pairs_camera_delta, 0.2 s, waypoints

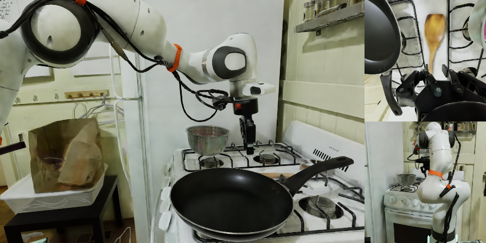R 212 87 705, 12 98 16, 11 -18 98, 44. Camera 336, -4 -98 -21

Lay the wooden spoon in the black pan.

position x=+5 y=+16 z=+2 rotation rx=+2.2 ry=-1.4 rz=-0.5 grip=-1
